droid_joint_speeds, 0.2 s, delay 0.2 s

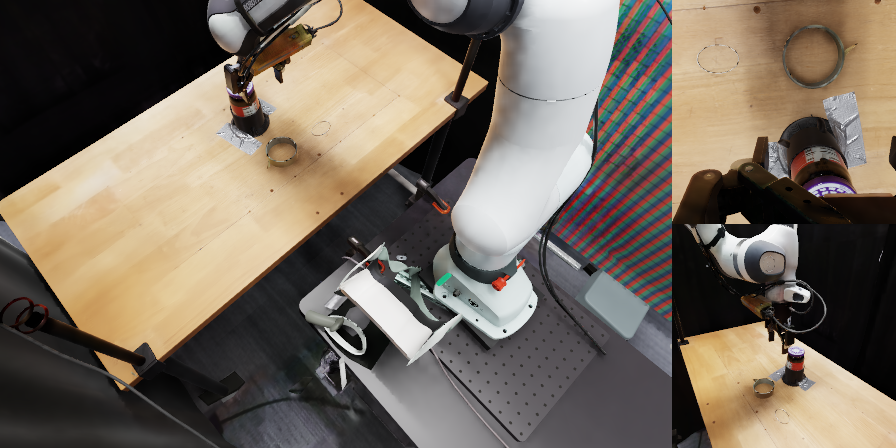R joints 4 14 7 -118 -3 133 12, 574 102 183, 1 0 -100, 0 100 0, 88. Camera -88 427 913, 36 -29 -89, -64 -77 -1

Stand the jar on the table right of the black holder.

[0.00, 0.23, 0.00, 0.33, -0.03, -0.11, 0.00, 0.00]
